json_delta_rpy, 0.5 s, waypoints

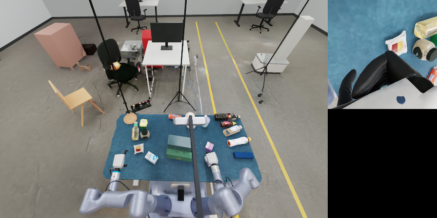R 357 -303 47, 16 -2 -99, 96 25 15, 100, tips -25 72 137, -35 160 139, -32 79 89, -45 82 71, -59 81 57. L 321 418 167, 45 -29 -85, 88 -2 47, 100, tips -1 72 139, 12 159 143, 18 81 91, 33 83 75, 50 82 65. Camera -69 72 1285, 63 3 -77, 2 -100 -3

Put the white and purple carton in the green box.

{"right": {"position": {"x": 3.0, "y": 1.9, "z": -12.2}, "rotation": {"roll": -1.6, "pitch": 6.6, "yaw": -0.3}}}
